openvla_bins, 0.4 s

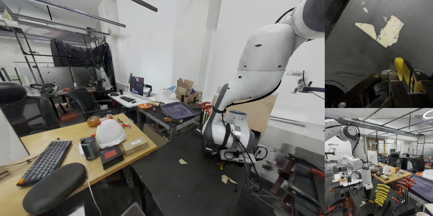R 343 337 593, 0 93 37, -98 -7 18, 13. Camera 565, 1 -93 -36

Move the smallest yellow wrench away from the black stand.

128 129 129 128 128 128 0
